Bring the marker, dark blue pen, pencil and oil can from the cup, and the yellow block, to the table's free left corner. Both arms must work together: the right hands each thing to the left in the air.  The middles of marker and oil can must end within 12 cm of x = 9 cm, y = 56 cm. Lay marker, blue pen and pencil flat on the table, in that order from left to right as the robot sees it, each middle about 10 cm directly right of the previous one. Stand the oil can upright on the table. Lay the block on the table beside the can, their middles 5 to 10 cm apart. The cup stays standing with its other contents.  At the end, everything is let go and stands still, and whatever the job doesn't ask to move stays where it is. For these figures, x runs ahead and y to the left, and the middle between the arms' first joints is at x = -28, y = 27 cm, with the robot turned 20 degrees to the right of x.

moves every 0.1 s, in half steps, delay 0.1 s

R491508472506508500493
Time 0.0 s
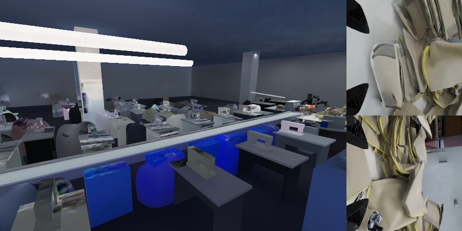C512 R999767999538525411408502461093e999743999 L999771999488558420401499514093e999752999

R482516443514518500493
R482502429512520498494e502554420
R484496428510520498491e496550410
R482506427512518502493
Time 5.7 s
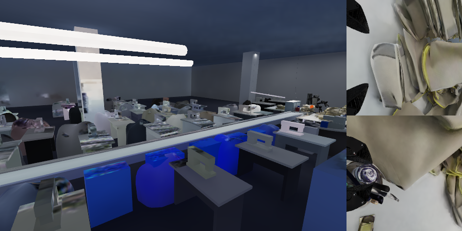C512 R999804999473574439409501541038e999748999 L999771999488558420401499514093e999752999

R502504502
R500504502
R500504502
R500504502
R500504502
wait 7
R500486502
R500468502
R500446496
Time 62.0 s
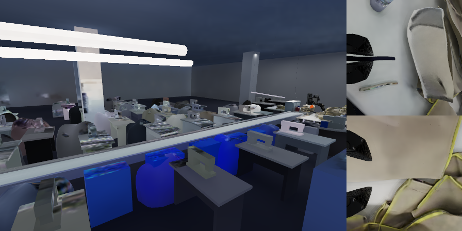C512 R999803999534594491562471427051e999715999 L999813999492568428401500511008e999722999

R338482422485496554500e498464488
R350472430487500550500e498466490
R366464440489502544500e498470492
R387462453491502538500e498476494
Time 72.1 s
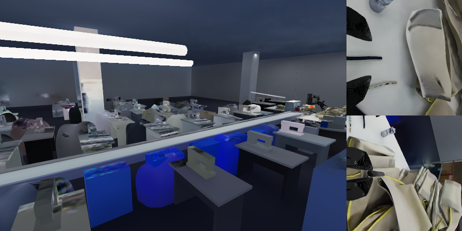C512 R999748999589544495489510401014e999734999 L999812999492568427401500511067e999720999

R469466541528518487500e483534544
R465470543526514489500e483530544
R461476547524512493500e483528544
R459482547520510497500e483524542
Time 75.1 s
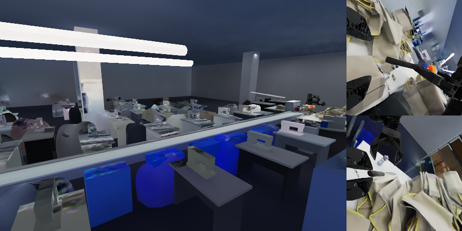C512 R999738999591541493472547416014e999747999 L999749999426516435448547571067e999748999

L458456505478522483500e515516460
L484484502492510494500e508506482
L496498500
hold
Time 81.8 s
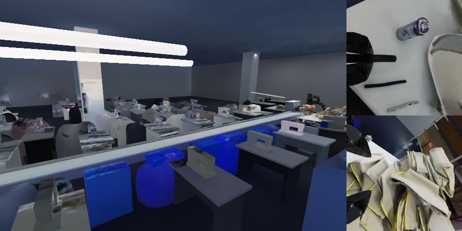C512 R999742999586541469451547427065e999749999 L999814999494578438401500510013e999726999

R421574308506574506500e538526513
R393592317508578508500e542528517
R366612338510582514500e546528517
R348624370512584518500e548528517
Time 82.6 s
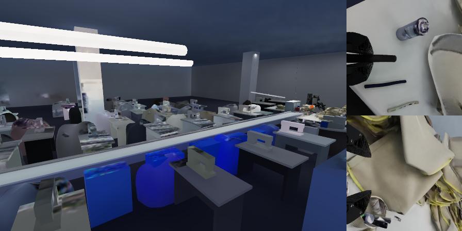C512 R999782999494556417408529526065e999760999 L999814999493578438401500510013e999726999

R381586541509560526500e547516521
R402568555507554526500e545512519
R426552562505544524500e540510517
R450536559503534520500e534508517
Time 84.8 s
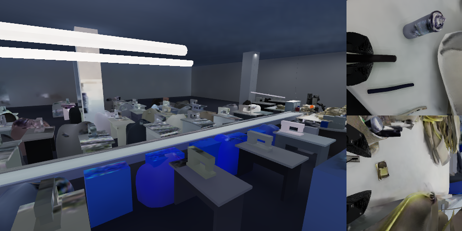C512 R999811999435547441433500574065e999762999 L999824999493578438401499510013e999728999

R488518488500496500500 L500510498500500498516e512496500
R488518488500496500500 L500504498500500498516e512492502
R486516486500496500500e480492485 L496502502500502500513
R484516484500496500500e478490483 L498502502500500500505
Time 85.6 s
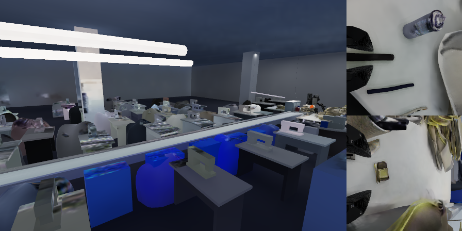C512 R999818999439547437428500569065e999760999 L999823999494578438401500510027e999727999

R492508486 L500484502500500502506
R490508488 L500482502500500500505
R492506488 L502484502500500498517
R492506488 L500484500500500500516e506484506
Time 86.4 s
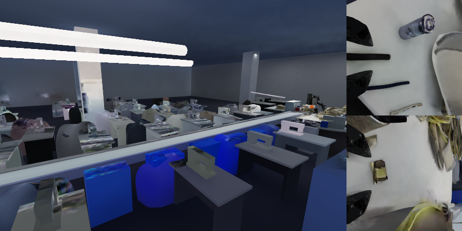C512 R999822999439547437428500569065e999759999 L999818999494578438401500510049e999723999

R496502492 L500490500500500500511
R498502492 L500492502
R498502492 L500492500
R498502492 L500492502
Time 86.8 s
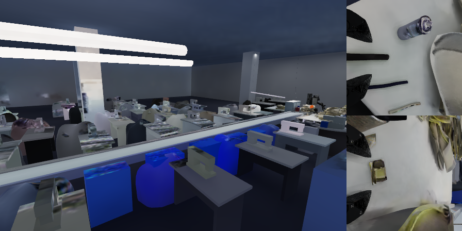C512 R999823999439547437428500569065e999758999 L999816999493579438401500510062e999722999

R500500494 L500494502
R498500494 L500494502500500500515
R498502492 L500492500500500500515
R498502492 L500492500500500500512
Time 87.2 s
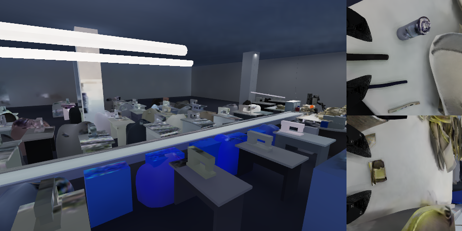C512 R999824999439547437428500569065e999758999 L999815999493579438401500510069e999722999

R498500492 L500492502500500500505
R496500492e494494488 L500492502
R496500492e494494488 L500492500
R496500492 L500492500
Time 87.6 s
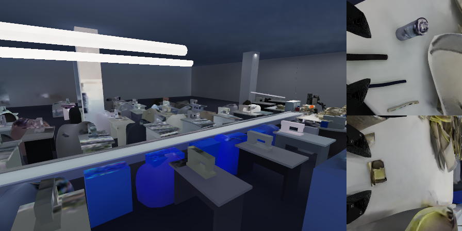C512 R999824999439548437428500569065e999758999 L999813999493579439401500511078e999721999

R500500494 L500494502
Le504490504
R502500496 Le506490502
hold
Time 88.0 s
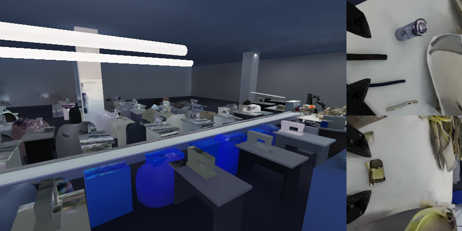C512 R999825999439547437428500569065e999757999 L999812999493579438401500510078e999720999

R504498498
hold
hold
hold
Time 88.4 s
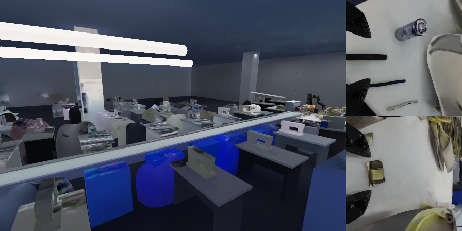C512 R999824999439547436428500569065e999757999 L999812999493579438401500510078e999719999

hold
R496504496
R490506492498502502500
R486506490
R490506490
R492502492
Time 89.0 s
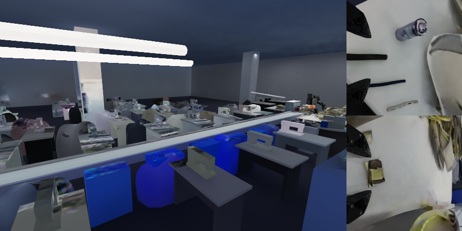C512 R999826999438546437428500570065e999757999 L999812999493579438401500510078e999719999

R492502492498502502500
R490504490
R494504494
R492502496
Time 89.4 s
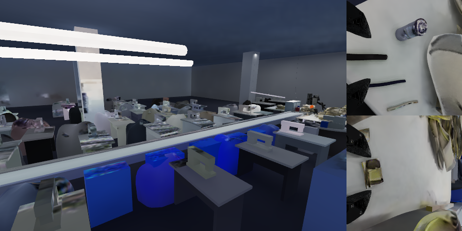C512 R999827999437545437429500570065e999756999 L999812999493579438401500510078e999719999

R492504494
R494502496
hold
R498502502500502500492
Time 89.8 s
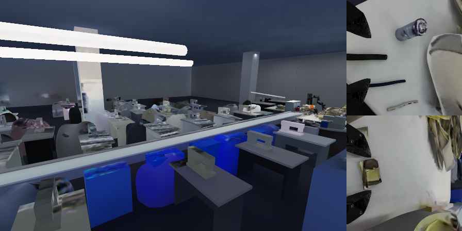C512 R999827999437545437429500570065e999755999 L999812999493579438401500510078e999719999

R498502502500502500492
R498502502500500500494e492498498
Re490498498
hold
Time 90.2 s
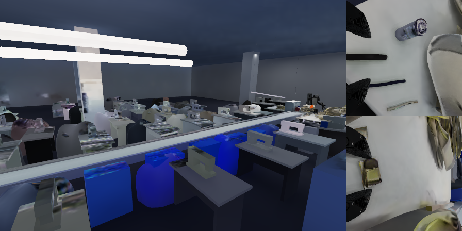C512 R999827999437545437429500571060e999755999 L999812999493579438401500510078e999719999

hold
R500500500500500500460
R500500500500500500460
R500502500500500500460
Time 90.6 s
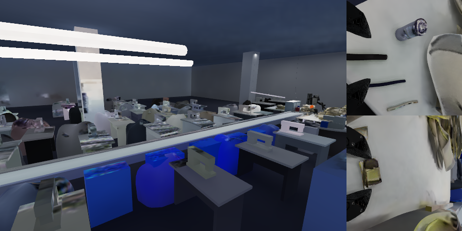C512 R999827999437545437429500570060e999755999 L999812999493579438401500510078e999719999

R500502500500500500460
R500500502502500498460
hold
hold
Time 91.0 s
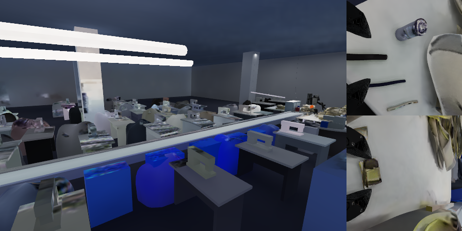C512 R999827999437546437429500571060e999755999 L999812999493579438401500510078e999719999

hold
hold
R504494504
R508486508
R514476512
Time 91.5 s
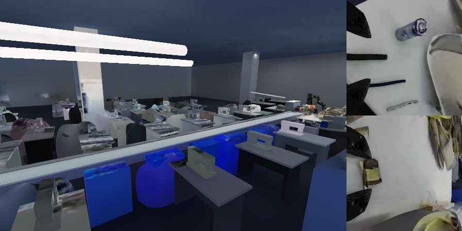C512 R999827999437546437429500571060e999755999 L999812999493579438401500510078e999719999

R522470517
R527468521
R529468523
R531452521498498500490
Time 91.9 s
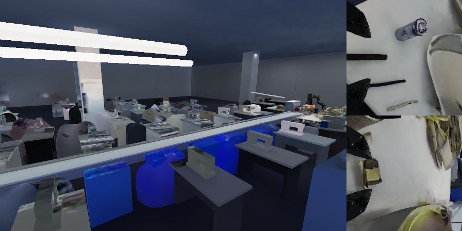C512 R999821999437546438430500571060e999757999 L999812999493579438401500510078e999719999

R535440521498496500490
R537430519498494500490
R539428519498492500490
R545428519498492500490
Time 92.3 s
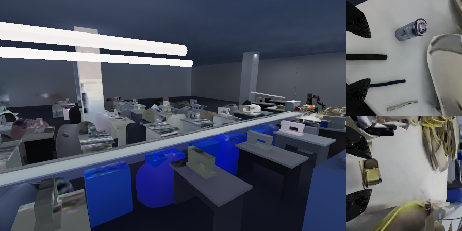C512 R999810999438546436428499569060e999757999 L999812999493579438401500510078e999719999

R549432521498492500490
R563434524498478498490
R573434528500466498490
R579438534500464500490e459490541
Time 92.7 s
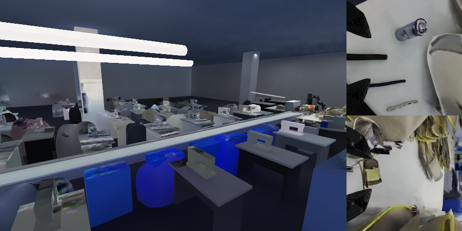C512 R999797999446546429420500561060e999755999 L999812999493579438401500510078e999719999

R585440536500464500490e471494537
R583442538500464498490
R581438534498464498490
R583440534498464500490
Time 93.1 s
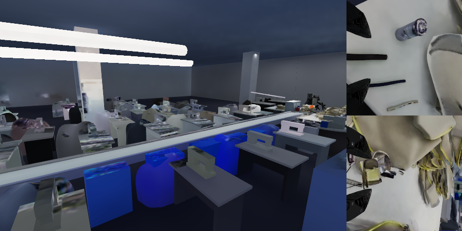C512 R999785999467547418407500538060e999752999 L999812999493579438401500510078e999719999

R587442536500462500490
R551464523500478500490e490494506
R516482506e504506508
R500496500
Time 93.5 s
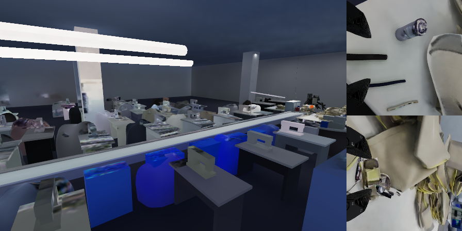C512 R999777999483547414402500519060e999749999 L999812999493579438401500510078e999719999

R500494498
R500494500
R500494500
R500494500
hold
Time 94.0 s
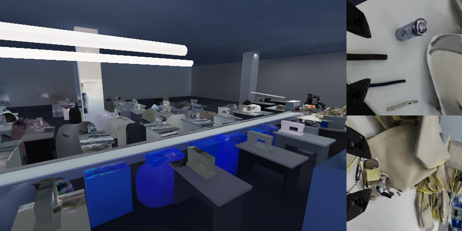C512 R999777999483547413402500519060e999750999 L999812999493579438401500510078e999719999

hold
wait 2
R504498498e500500500
R518494494496494500490e502502498
R540488491492486498490e504502498
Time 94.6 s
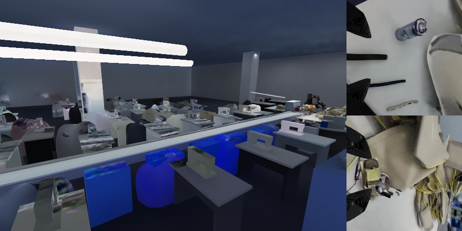C512 R999776999484546413402500518060e999750999 L999812999493579438401500510078e999719999

R558484492490480498490e506502496
R574476490488474498490e508504492
R592470493484468498490e510504490
R606466497482464500490e510504488
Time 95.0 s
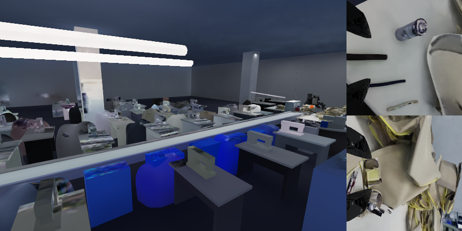C512 R999772999499539408400502502059e999750999 L999812999493579438401500510078e999719999

R620464507480458501490e512506488
R630460520480454501490e514506488
R637462534480450503490e514506486
R641462546478448505490e514506484
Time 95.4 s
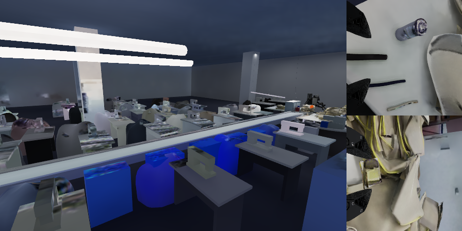C512 R999764999529525408405498470059e999751999 L999812999493579438401500510078e999719999

R640468562480446507490e516506484
R640474578480444509490e516506484
R634480592480444511490e516504482
R623490603482444514490e516504482
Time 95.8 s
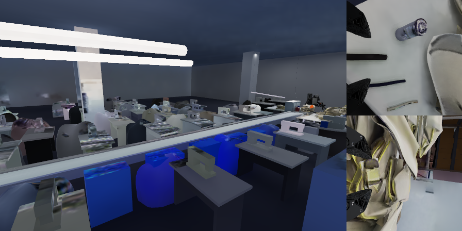C512 R999758999563514423425484436059e999752999 L999812999493579438401500510078e999719999

R613498611482444517490e516504482
R599508615481444519490e516504482
R583516618483446520490e514502484
R565526614483452522490e514502484
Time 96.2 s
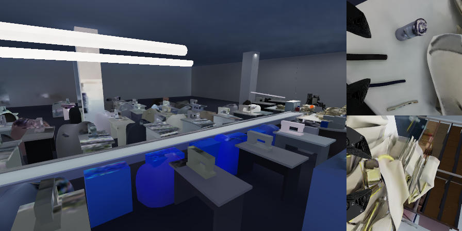C512 R999759999587516453460466415059e999753999 L999812999493579438401500510078e999719999

R553532609483454522490e514502484
R539534603485458522490e514502486
R526536591487462522490e512500486
R518536583489466522490e512500486
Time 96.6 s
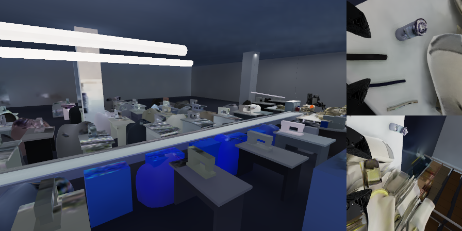C512 R999766999594528481496452412059e999753999 L999812999493579438401500510078e999719999

R510532568489472520490e512500488
R504528558492476516490e508500492
R501524544494482512490e506500494
R501516532494486510490e506500494
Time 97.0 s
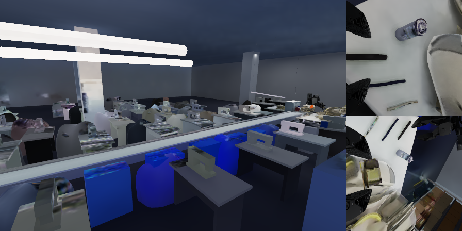C512 R999773999591540496520448417059e999753999 L999812999493579438401500510078e999719999

R501508520496492506490e504500496
R502500508e502500498
R502500504
hold
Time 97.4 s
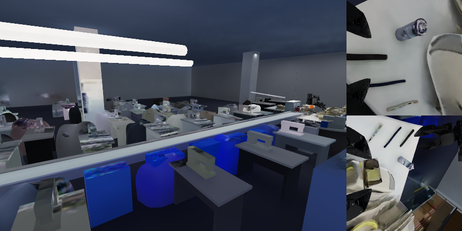C512 R999775999590544500526447419059e999753999 L999812999493579438401500510078e999719999

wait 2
L487480468494514494500e508500496
L445428392481550479500e534498489
L375364321467590463500e567496478
L301326310457616455500e585494466
L361390394473574473500e553496477
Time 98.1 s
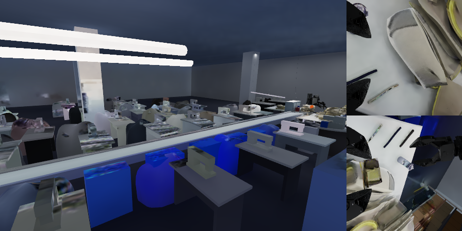C512 R999775999590544500526446420059e999753999 L999793999478571433417523551078e999719999

L350404438475570475500e549494475
L319396459469586467500e557492470
L339408476473570475500e547492473
L438468496490526490500e518496488
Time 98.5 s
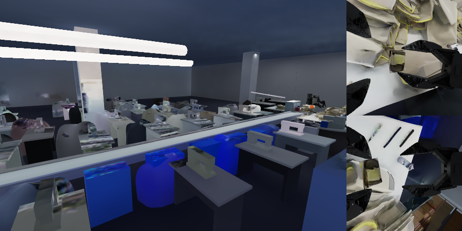C512 R999775999590544500526446420059e999753999 L999772999455564438464551578078e999717999

L486492500498506498500
hold
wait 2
L492510488e512508488
L475532467500500502500e535518463
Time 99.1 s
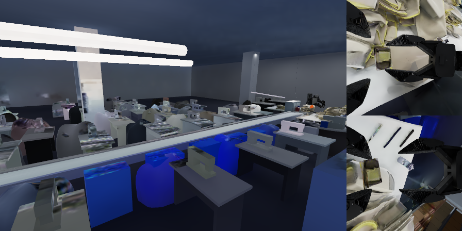C512 R999775999590544500526446420059e999753999 L999770999453564440471553579078e999717999

L459550457e552524443
L463546469e543518451
L478522489e521508477
L494506498
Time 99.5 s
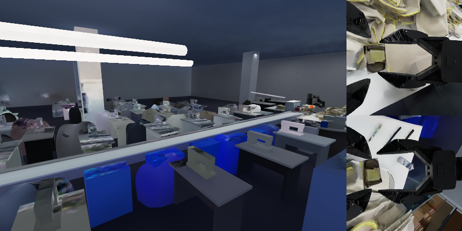C512 R999775999590544500526446420059e999753999 L999777999452563439470553579078e999720999

hold
hold
hold
L500502500500500498460
L500502500500500498460
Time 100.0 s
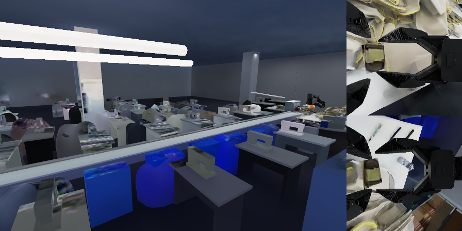C512 R999775999590544500526446420059e999753999 L999778999452564440471553579075e999721999

L498498500500502500460
L500498500500500500460
L500498500500500500460
L498500500500500500460
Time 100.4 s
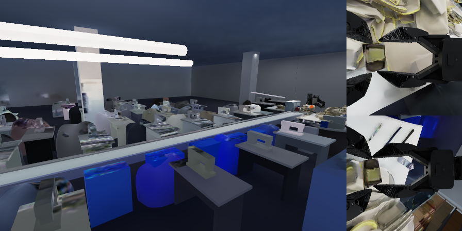C512 R999775999590544499526446420059e999753999 L999778999452564440471553580059e999720999

hold
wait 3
R500500500500500500518
R500500500500500500518
R500500500500500500515
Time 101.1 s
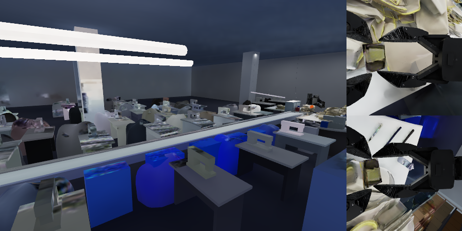C512 R999775999590544500526446420064e999753999 L999778999452564440471553580059e999720999

R500500500500500500507
hold
hold
hold
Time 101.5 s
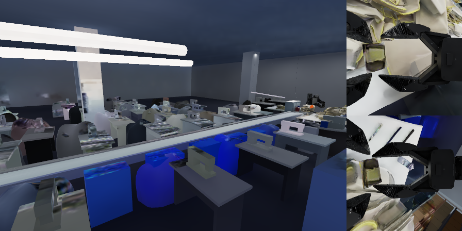C512 R999775999590544500526446420075e999753999 L999778999452564440471553580059e999720999

hold
R484492500
R466484501
R462482499
R468484499
R474488497
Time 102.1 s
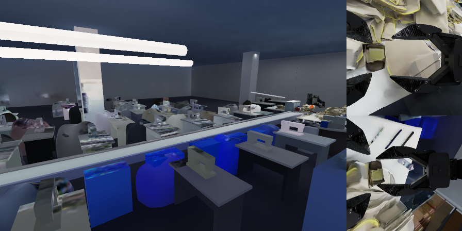C512 R999772999590544500526446420075e999751999 L999778999452564440471553580059e999720999

R486494498
R488494498
R486492500
R486494498
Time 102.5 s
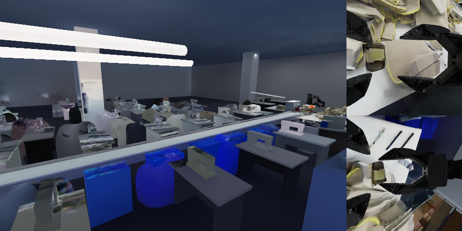C512 R999771999590544500526446420075e999749999 L999778999452564440471553580059e999720999

R486494500
R486494498
R486492498
R492496498
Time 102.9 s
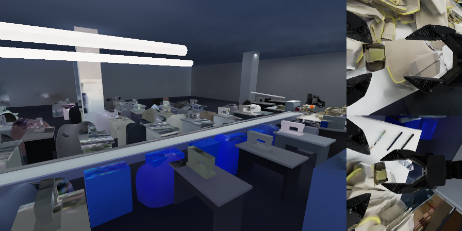C512 R999769999590544500526446420075e999747999 L999778999452564440471553580059e999720999

hold
hold
hold
L504498496498498502490e498500502
L516494484498488508490e496504504
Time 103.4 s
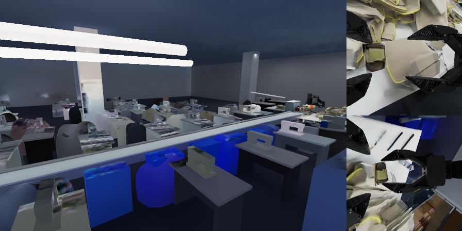C512 R999769999590544500526446420075e999747999 L999778999452564440471553579059e999721999

L537490471498472516490e490508506
L557488460497460520490e486510508
L577494456497450524490e482514508
L597500459499442528490e478518509
